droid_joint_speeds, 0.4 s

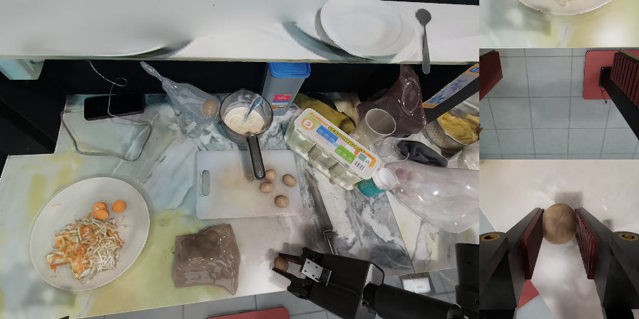R joints -40 73 46 -98 45 81 23, 414 12 33, 24 35 -91, 82 -57 0, 27. L joints 50 72 -95 -113 -48 143 -49, 370 463 143, 0 1 -100, -2 -100 -1, 86. Camera 433 176 618, 40 -14 -91, -10 -99 11

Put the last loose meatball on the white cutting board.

[0.03, 0.01, 0.01, 0.00, 0.01, 0.03, 0.01, 0.71, 0.00, 0.00, 0.00, 0.00, 0.00, 0.00, 0.00, 0.00]
